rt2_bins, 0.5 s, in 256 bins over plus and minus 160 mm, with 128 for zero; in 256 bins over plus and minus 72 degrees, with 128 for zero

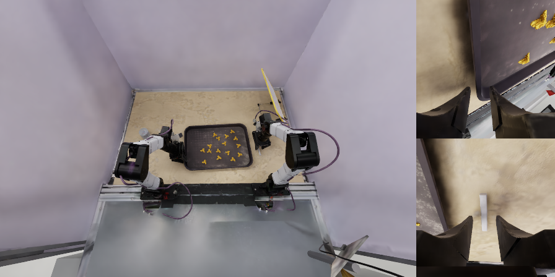R 257 -287 21, 14 2 -99, 12 -99 0, 36. L 184 176 25, -1 -53 -85, 5 -84 53, 30. Camera -153 43 962, 45 -1 -89, -3 -100 0

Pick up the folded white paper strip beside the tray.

0 127 128 128 128 128 128 152 128 128 128 128 128 128 171
